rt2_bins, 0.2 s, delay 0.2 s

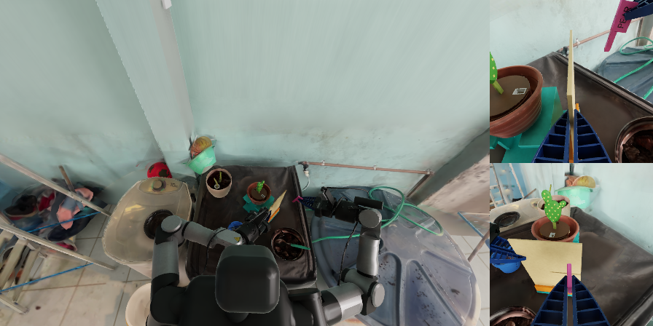R 442 -292 249, 50 78 -38, 84 -54 0, 5. L 411 -139 178, 73 -61 -30, -65 -75 -8, 4. Camera -51 -15 1063, 67 0 -75, 2 -100 1

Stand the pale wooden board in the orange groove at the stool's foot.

0 129 142 146 125 132 123 255 128 128 128 128 128 128 201
